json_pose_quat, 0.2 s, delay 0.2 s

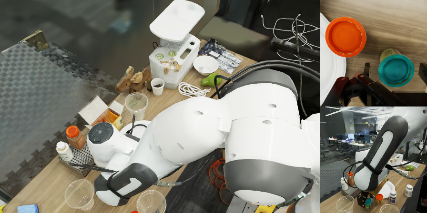R 571 194 46, 0 0 -100, -17 99 0, 71. Camera 242 396 978, 34 -49 -80, -82 -57 0
{"arm": {"position": [0.571, 0.194, 0.046], "rotation": [0.001, 0.086, -0.996, -0.002], "gripper": 0.071}}

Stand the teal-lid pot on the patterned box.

{"arm": {"position": [0.570, 0.195, 0.047], "rotation": [0.000, 0.087, -0.996, -0.002], "gripper": 0.070}}
